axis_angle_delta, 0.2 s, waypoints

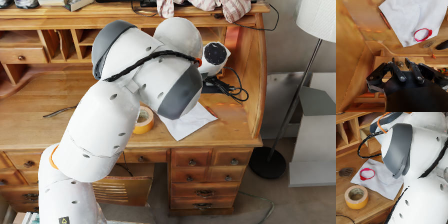R 651 -299 192, 64 6 -77, -11 99 0, 39. Camera -277 -248 957, 68 6 -73, 9 -100 0

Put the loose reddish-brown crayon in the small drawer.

position: -0.6 0.3 0.5; rotation: 0.58 0.00 0.81 0.7; gripper: 4.4
